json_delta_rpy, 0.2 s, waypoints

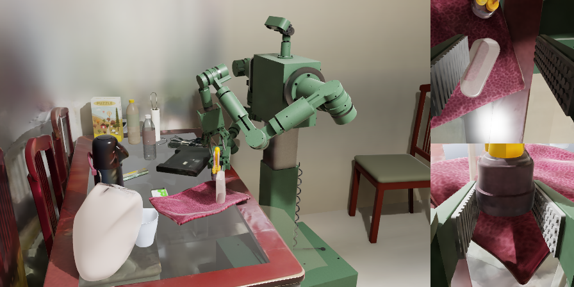R 314 -27 64, 44 88 -20, 90 -44 0, 40. L 356 95 233, -27 -23 -93, -96 0 28, 52. Camera 943 1678 878, -32 -88 -34, -94 34 0

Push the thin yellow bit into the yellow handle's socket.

{"right": {"position": {"x": -0.1, "y": 0.0, "z": 0.3}, "grip": 0.35}, "left": {"position": {"x": -0.8, "y": -2.3, "z": -1.0}, "rotation": {"roll": 0.3, "pitch": -0.1, "yaw": 0.1}, "grip": 0.64}}
